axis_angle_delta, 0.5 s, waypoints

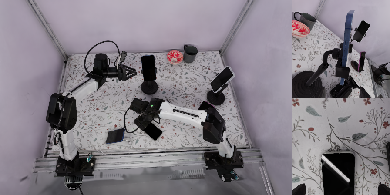R 218 20 80, 17 14 -98, 71 -70 2, 94. L 443 70 218, 11 -98 -17, -80 -19 57, 47. Camera -107 32 971, 46 -3 -89, -4 -100 1

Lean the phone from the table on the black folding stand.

right position: -1.1 -0.1 -0.2; rotation: -0.11 0.78 0.62 2.5; gripper: 9.4
left position: 0.0 -0.1 -0.2; rotation: 0.85 -0.53 0.03 0.1; gripper: 4.7
